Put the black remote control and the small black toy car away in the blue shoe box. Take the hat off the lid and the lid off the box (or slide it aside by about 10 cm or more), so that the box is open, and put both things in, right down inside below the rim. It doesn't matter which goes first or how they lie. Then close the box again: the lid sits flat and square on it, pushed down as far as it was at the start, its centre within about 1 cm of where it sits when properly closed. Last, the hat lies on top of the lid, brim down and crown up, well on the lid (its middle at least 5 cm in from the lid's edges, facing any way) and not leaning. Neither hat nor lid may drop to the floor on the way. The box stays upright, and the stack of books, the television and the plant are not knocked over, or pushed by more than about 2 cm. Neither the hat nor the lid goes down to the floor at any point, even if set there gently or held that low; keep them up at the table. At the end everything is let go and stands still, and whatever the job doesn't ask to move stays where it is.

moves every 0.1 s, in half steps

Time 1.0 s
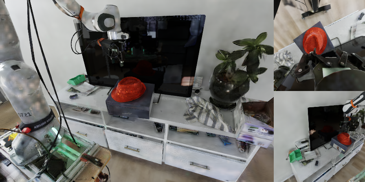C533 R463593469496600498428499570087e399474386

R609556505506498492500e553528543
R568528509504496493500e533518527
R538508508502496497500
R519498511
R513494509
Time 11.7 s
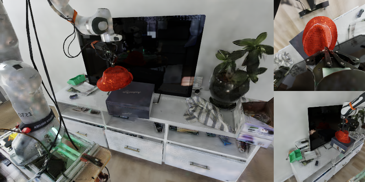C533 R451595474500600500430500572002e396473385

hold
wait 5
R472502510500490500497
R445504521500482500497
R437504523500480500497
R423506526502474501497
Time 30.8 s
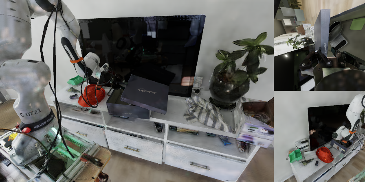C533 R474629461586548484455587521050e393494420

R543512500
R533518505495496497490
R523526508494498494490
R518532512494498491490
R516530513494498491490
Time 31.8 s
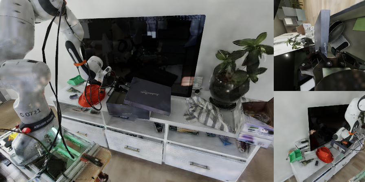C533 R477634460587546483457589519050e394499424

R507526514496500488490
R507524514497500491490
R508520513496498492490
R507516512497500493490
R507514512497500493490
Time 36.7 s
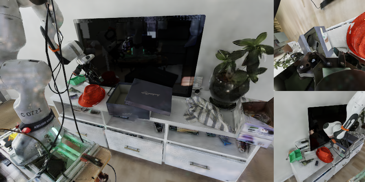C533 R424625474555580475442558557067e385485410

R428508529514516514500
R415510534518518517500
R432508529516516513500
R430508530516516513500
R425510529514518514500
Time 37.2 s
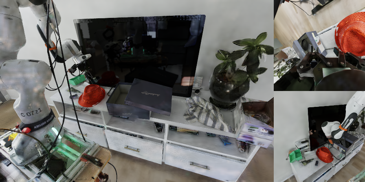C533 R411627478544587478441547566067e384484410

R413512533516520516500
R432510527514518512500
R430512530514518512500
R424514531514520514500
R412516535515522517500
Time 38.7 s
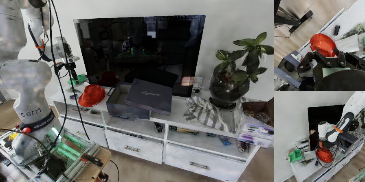C533 R369632491510599494452510587067e381486412

R423546528508518513500
R413556533510518514500
R428550524505514511500
R433560525503512509500
R437568526503512507500
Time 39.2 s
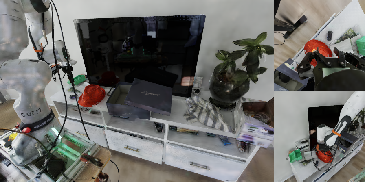C533 R358638495503600499457502590067e379490417

R439572527501512506500
R441572523501510506500
R456556519501508503500
R465550517499508502500
R473544516500508500500
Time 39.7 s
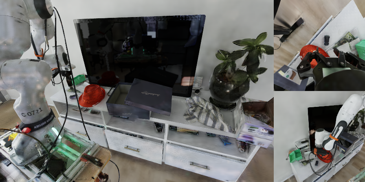C533 R351647497500600500459499591067e377496423

R476542515500508500500
R478542512498506499500
R479540510498506499500
R481538511499506497500
R481538511499506497500
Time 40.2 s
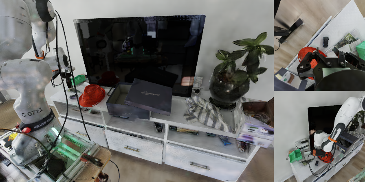C533 R349651498499600500460499591067e376500426

R482538509
R484534509
R487528508
R490524508
R493520507
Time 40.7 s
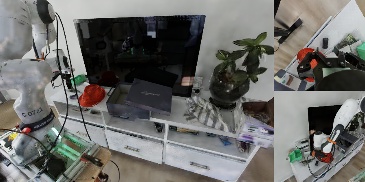C533 R347653498499600500460499592067e375502427

R491518506
R492516504
R495512504
R499508502
R503502502
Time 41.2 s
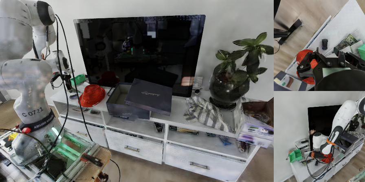C533 R346656499500600500462500593067e373504428

R504498501
R503496499
R502496497
R501496496
R501496496
R501498496
R501498496
R501496496
R501498496
R501498496
R501498496
R501498496
R501498496
R501498496
R501498496
R502496497
R501496498
R501496498
hold
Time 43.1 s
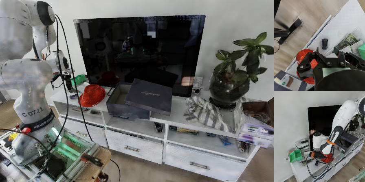C533 R346656499500600500462500592067e373504428

hold
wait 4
R501528503
R501550506
R503558507
R502568511502498501500
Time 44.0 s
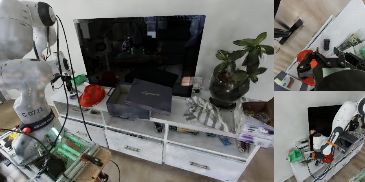C533 R347659497500600498462502592067e373505429

R502568523
R501560527
R500556529
R500550529
R498546528506498499500
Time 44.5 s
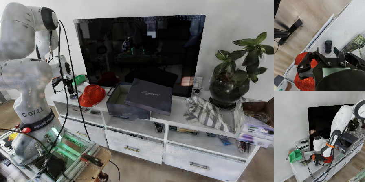C533 R347666497500600498462502592067e373510432

R498538528506498499500
R498536528506498499500
R498536525506498499500
R498540525506498499500
R498540525507498500500
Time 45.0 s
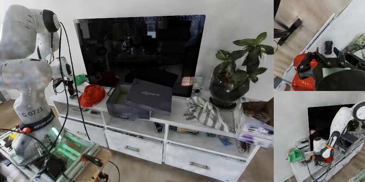C533 R347669497500600497462502592067e373513434

R498536525507498500500
R499530523506498499500
R499524523506498499500
R499522523506498499500
R499520523506498499500
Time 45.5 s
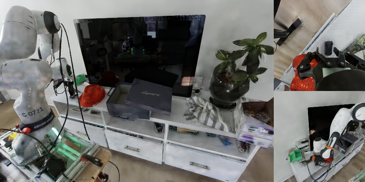C533 R347670497499600498462502593067e373514434

R498522521506498499500
R498520518
R497516512
R497510508
R499502504
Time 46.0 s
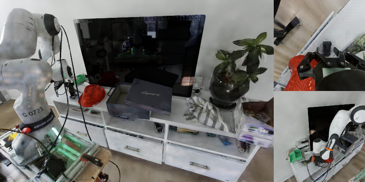C533 R347673500500600500461500592067e371517436

hold
R503494499
R502494497
R501496496
R501496496
R501496496
R501496496
R501496496
R501496496
R501496496
R501496496
R501496496
R501496496
R501496496
R501496496
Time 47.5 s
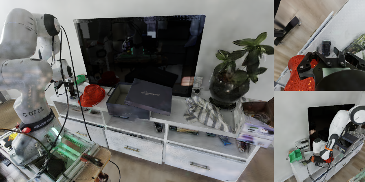C533 R347673500500600500461500592067e371517436

R501498496
hold
hold
hold
hold
hold
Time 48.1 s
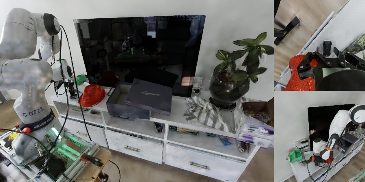C533 R347673500500600500461500592067e371517435

R499500502500500500460
R499500502500500500460
R499500502500500500460
R499500502500500500460
R499500502500500500460
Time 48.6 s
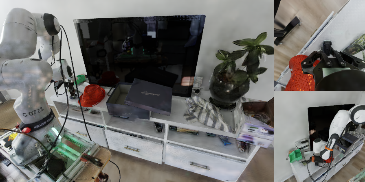C533 R347673500500600500461500592034e371516435

R499500502500500500465
R500502500500500500467
R500502500500500500467
R500502500500500500467
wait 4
R502468501
R503434499
R507386497
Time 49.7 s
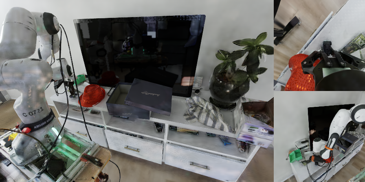C533 R347669501500600501461499592033e372514434

R509350489
R524328478
R535322468497504501490
R564340451497508501490
R589362439497514501490
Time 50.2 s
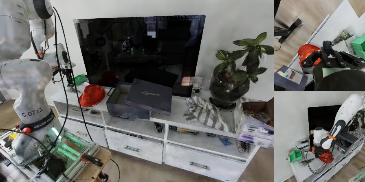C533 R352642501499600502463498593033e377495422

R600404432497516501490
R600438432499516502490
R593462437499514502490
R564476451500512500490
R560484461503512502490
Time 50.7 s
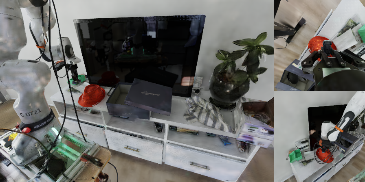C533 R370632491499600500472499596033e383484410

R564488466506514502490
R578490463506514502490
R568490471504512501490
R570488470504512501490
R572486471506514502490
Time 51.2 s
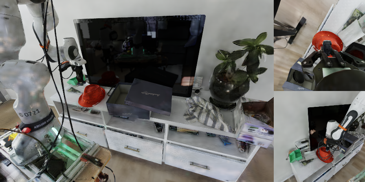C533 R383632484498600501480499598033e387482406

R582486468506514502490
R568488473506512502490
R571488473504512501490
R574488472507514500490
R580488469507516500490
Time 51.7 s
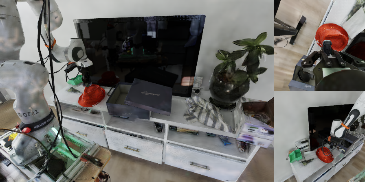C533 R397632478497600503488497599033e391480403

R567488475506512499490
R570488474504512501490
R573486474504514501490
R582488471507514500490
R569488476506512499490
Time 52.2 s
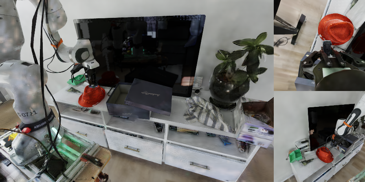C533 R411632472497600504497496600033e394479400

R572488476506512499490
R574488475506514499490
R584488472507514500490
R570488477506512499490
R573488474506512499490
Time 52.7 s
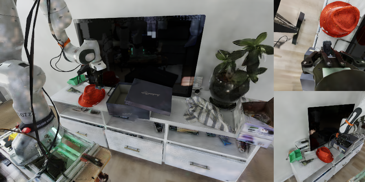C533 R425632466497600505505495600033e398478397

R574488475506514499490
R584488472506514499490
R570488477506512499490
R573490477506512499490
R575490478504512501490
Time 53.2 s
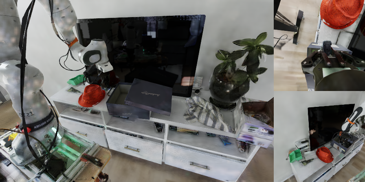C533 R438632460496600507513494599033e401478396

R577490479504514501490
R574490482503512499490
R552490494503508499490
R543492500503506499490
R537494503503506499490
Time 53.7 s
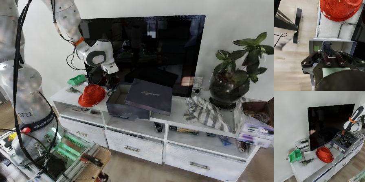C533 R448631455497600508519492598033e404478394

R538494504503506499490
R539494502502506501490
R537496503
R534498503502504501490
R531498504
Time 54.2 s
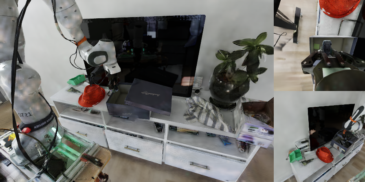C533 R452630453497600510522491597033e405478393

R530500506502504501490
R529500507
R523500508
R519502511
R517502511
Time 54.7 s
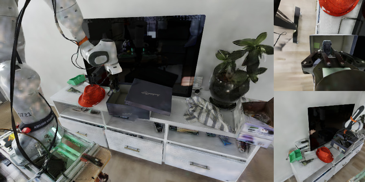C533 R454630452498599510523491597033e405478393

R516502513
R516502513
R516502513
R513502509
R508502506
R503502502
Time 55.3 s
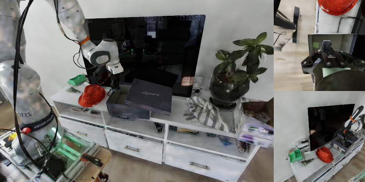C533 R456630454497599510523491597033e406479394

hold
hold
hold
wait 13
R496528502
R497558505
